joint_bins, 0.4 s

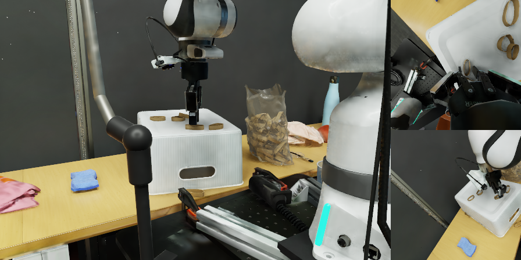R joints -18 3 20 -139 0 141 131, 483 27 184, -1 2 -100, 78 -62 -2, 39. Camera -262 457 372, 84 -49 -25, -50 -86 0

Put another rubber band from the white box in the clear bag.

128 131 127 127 126 131 130 111
